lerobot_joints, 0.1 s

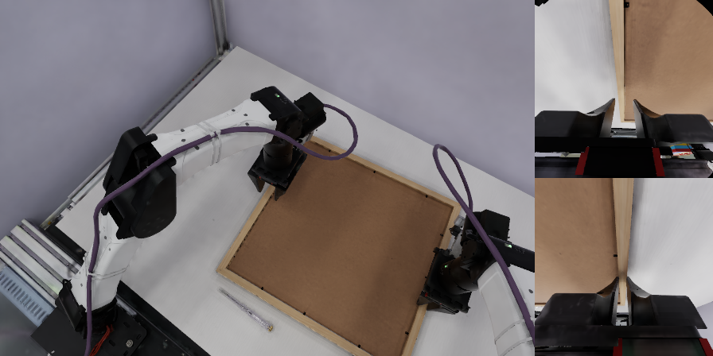R joints 11 127 101 -60 1 7, 398 -221 25, 5 0 -100, 7 -100 1, 15. L joints -17 133 118 -72 -1 -22, 410 173 59, 4 0 -100, 8 -100 0, 39. Camera 137 -6 756, 37 26 -89, 57 -82 0
{"right_j1.pos": 10.9, "right_j2.pos": 127.4, "right_j3.pos": 101.2, "right_j4.pos": -60.4, "right_j5.pos": 1.0, "right_j6.pos": 7.3, "right_grip.pos": 17, "left_j1.pos": -17.0, "left_j2.pos": 132.7, "left_j3.pos": 117.8, "left_j4.pos": -72.5, "left_j5.pos": -0.9, "left_j6.pos": -21.5, "left_grip.pos": 45}

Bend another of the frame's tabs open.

{"right_j1.pos": 10.9, "right_j2.pos": 129.3, "right_j3.pos": 98.8, "right_j4.pos": -58.7, "right_j5.pos": 1.1, "right_j6.pos": 7.8, "right_grip.pos": 0, "left_j1.pos": -17.0, "left_j2.pos": 132.2, "left_j3.pos": 117.4, "left_j4.pos": -72.1, "left_j5.pos": -0.9, "left_j6.pos": -21.5, "left_grip.pos": 46}
